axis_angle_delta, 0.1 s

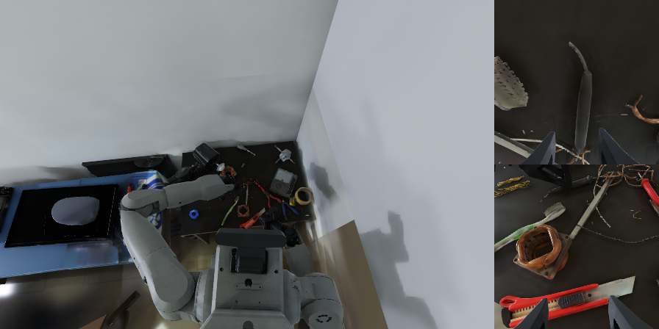R 340 -89 100, 59 57 -57, 52 -81 -26, 43. L 513 70 33, 16 -17 -97, 75 67 0, 31. Camera 78 16 1362, 41 -1 -91, 2 -100 2

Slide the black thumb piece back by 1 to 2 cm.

right position: 0.0 0.0 0.0; rotation: -0.83 0.04 0.56 0.1; gripper: 4.5
left position: 0.2 0.0 -0.7; rotation: 0.12 0.98 -0.13 0.1; gripper: 3.0
